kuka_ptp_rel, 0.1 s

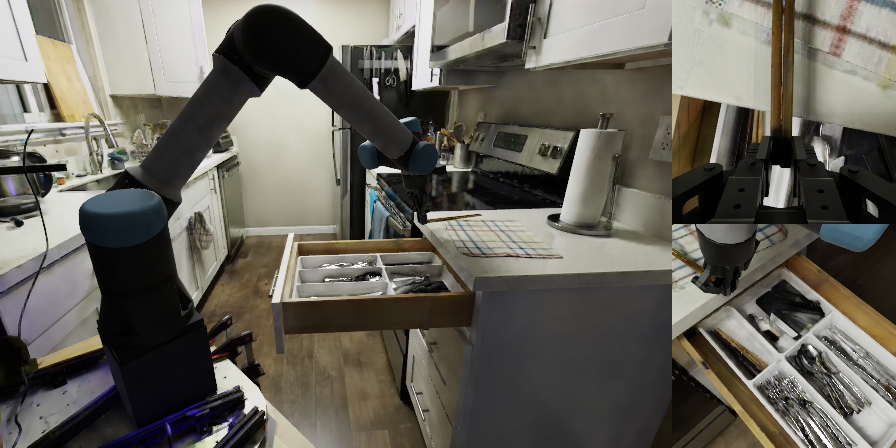R joints -197 -48 84 -140 -94 15, 759 -113 39, 21 -13 -97, -55 -84 0, 12. Camera -123 -589 373, 68 65 -34, 69 -72 -1

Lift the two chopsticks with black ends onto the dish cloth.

PTP_REL {A1 0.00, A2 0.40, A3 0.08, A4 -0.48, A5 0.00, A6 0.00}
GRIP(0.0)
